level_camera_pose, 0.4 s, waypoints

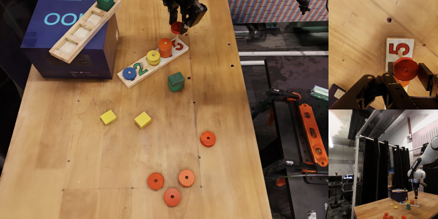R 39 462 480, -6 100 -5, 63 0 -78, 36. Camera 552, 0 89 45, 100 0 0
R510615370494600495563500422036

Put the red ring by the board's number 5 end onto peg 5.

R510617370494600495563500422000
